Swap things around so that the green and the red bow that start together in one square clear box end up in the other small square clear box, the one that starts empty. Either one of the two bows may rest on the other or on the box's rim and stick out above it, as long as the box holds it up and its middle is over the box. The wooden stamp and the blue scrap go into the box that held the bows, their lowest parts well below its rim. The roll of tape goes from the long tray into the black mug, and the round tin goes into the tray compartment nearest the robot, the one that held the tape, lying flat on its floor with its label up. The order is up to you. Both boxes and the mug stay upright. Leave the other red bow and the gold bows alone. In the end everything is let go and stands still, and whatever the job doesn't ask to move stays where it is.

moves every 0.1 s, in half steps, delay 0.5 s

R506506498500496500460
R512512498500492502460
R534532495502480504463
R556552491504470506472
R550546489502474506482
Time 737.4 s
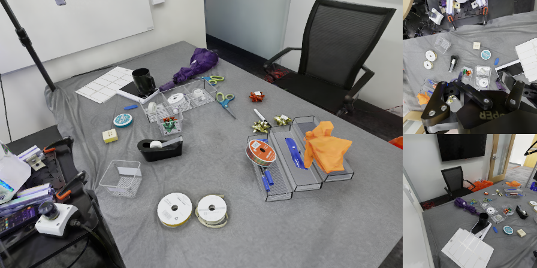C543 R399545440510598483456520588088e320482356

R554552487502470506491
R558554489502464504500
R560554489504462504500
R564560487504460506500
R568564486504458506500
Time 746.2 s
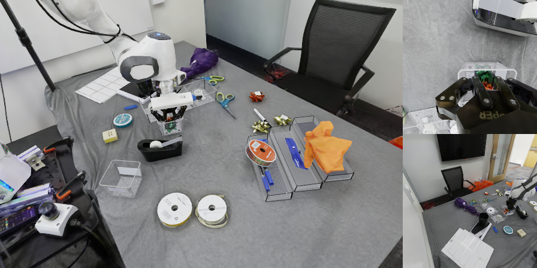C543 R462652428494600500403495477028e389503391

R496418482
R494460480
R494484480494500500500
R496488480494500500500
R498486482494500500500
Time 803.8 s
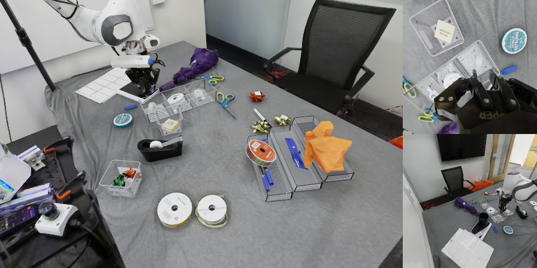C543 R438631460501600500402501517033e380494386

R498502504
R498502504
R500502504
hold
hold
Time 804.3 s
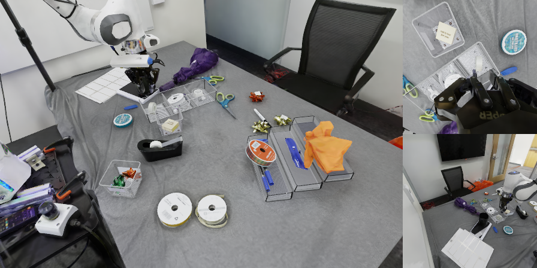C543 R438631459501600499402501518033e380494386

hold
R502510502500500502508
R502518504500500502508
R504544504500498502506
R508568506
R512582506
R514588504
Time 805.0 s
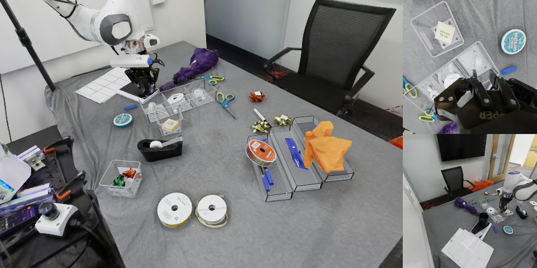C543 R438631459500600500402500518034e380494386

R516574506
R516560510
R516542510496500494500
R516530510496500494500
R514522508496502494500
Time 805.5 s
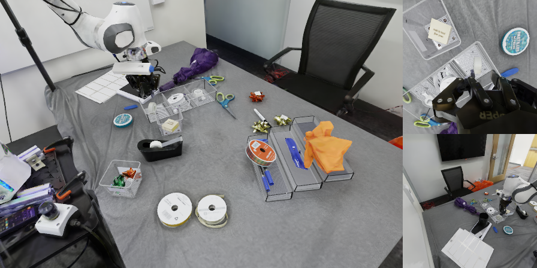C543 R437639459498600501402498518042e384497387

R514516506496502494500
R514514506494502494500
R514512504494502494500
R514510506494504494460
R514508506494504494460
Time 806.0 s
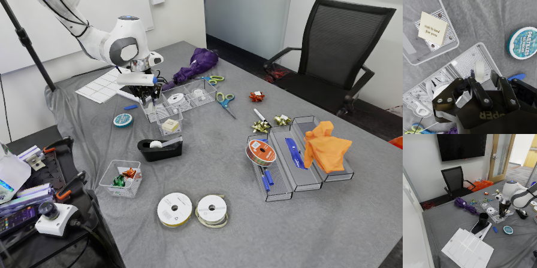C543 R437648459497600502401497516042e389502389

R514508506496504494461
R514508504496502494471
R512508504496502496479
R508508504496502498480
R504498500498502500480
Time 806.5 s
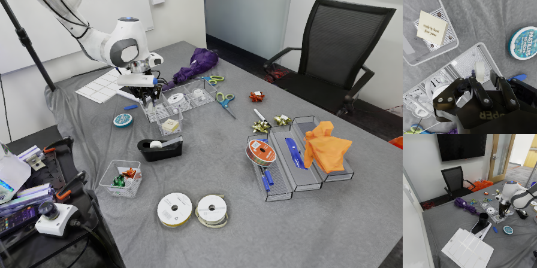C543 R437648459497600502401497516034e389502390

R500490498
R496458494
R494426492
R490380492498512502490
R486342492498522504490
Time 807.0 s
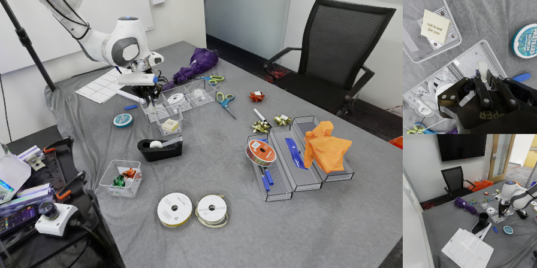C543 R438649460500600501401500517019e389503391

R476330509498536504490
R467334527498546504490
R455372547498546504490
R449408559498542504490
R444436567500538506490
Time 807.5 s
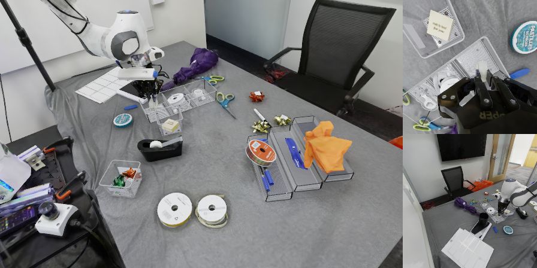C543 R440641462501600501402501520019e386500390

R455460549500528508490
R457466551500526508490
R459466559500528508490
R456466573500530508490
R461472561500524508490
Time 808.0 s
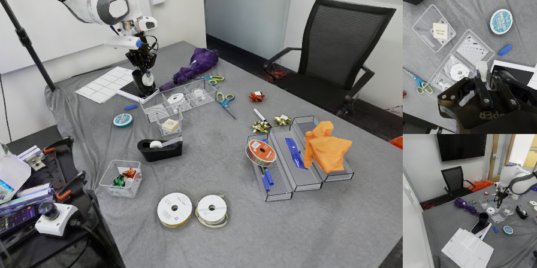C543 R437617471503600500410503544019e375492388

R463478563500526508490
R467482559498528508490
R471484557498528508490
R473484551498526508490
R479494540498522506490
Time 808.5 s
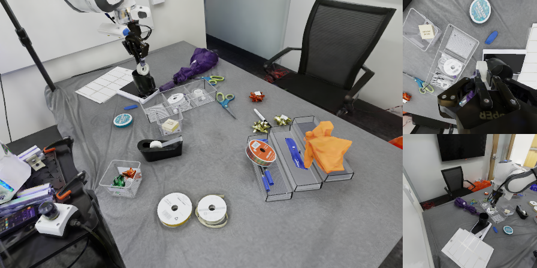C543 R431612483503600501420502560019e373493392

R483502530498518506490
R486508520498516506490
R488508514496512504490
R490506510496510504490
R490504510496508504490
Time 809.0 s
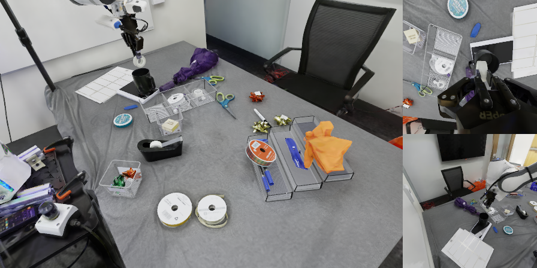C543 R426609495502600501431501572019e374495397

R490502508496508504490
R490502508496508502490
R492500504496506502490
R492496498
R494494494
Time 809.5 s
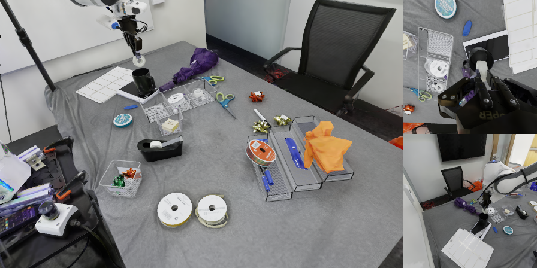C543 R424612500501600502438500579019e375498401

R496492492
R496490492
R494490492
R494492492
R494494494
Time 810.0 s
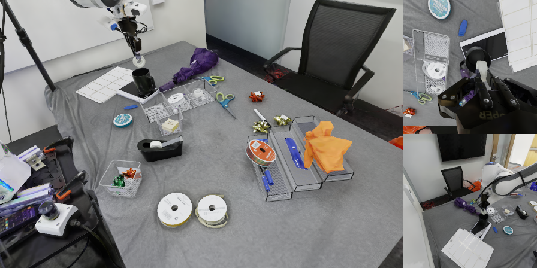C543 R423613503501600501442500581019e376500402

R494494496
R494494498
R496494498
R496496498
R498496498
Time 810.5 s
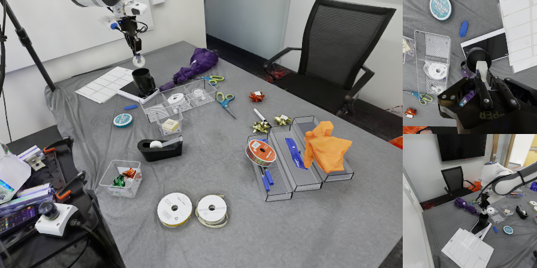C543 R423613502501600500442500582019e376500403

R498498498
R498498496
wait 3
R498502496
R498502496
R498502496
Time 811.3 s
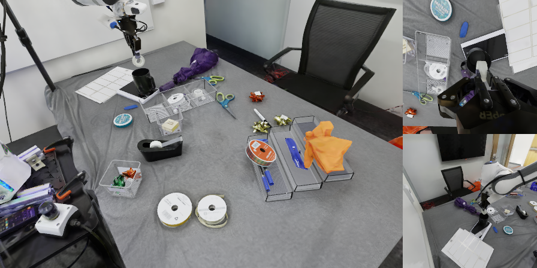C543 R423612502501600499442501582019e376500402

hold
hold
hold
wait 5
R500508502
R500516502
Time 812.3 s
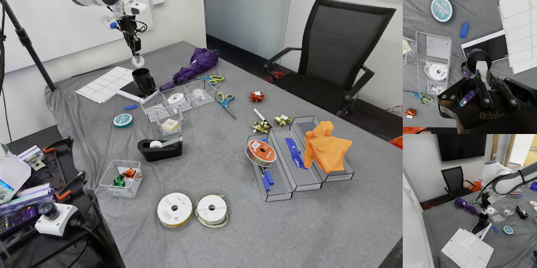C543 R423612501500600499442500581019e376499402

R498540500
R500564500
R502588502
R506604504
R510582508
R514572510
R516562514500500494490
R514554514500500492490
R514550514500500492490
